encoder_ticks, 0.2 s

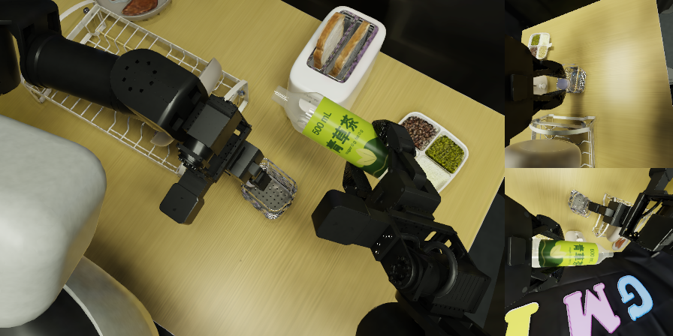R joints 7 -34 -13 -139 23 11 69, 445 -195 330, 64 54 -54, 67 -6 74, 61. L joints -60 26 -80 -108 -41 -12 -85, 360 -52 150, 16 -14 -98, 7 99 -13, 30. Camera 140 -194 945, 28 18 -94, 54 -84 0
2132,1661,1905,462,2315,2173,2827,61,1361,2342,1139,816,1584,1906,1086,30

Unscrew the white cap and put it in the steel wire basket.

2132,1661,1905,462,2315,2173,2827,21,1350,2319,1124,838,1563,1890,1092,0
